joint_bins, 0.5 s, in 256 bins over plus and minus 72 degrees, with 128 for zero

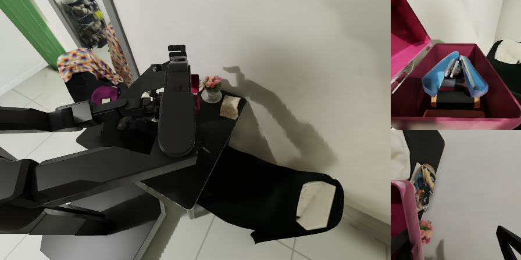R joints -86 43 83 -73 5 34 -8, 648 -197 329, 68 55 -49, 42 27 87, 100. L joints 41 8 -49 60 26 -11 -9, 534 -232 173, 54 -84 -9, -84 -54 0, 86. Camera 129 -572 805, 46 25 -85, 48 -88 0

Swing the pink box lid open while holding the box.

118 103 142 164 133 154 111 254 128 128 128 128 128 128 128 153
